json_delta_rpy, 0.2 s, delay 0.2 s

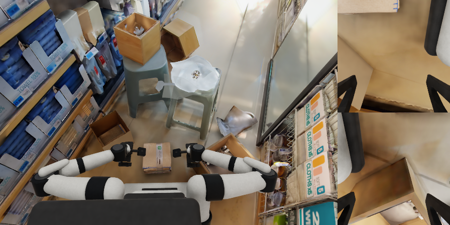R 296 -185 262, -2 0 -100, 100 -1 -2, 89. L 307 178 275, 1 1 -100, -100 1 -1, 89. Camera -99 -33 1359, 55 -2 -84, -3 -100 1

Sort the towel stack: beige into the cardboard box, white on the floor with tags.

{"left": {"position": {"x": 9.1, "y": -18.1, "z": -12.8}, "rotation": {"roll": -2.2, "pitch": 0.0, "yaw": -0.2}, "grip": 0.38}}
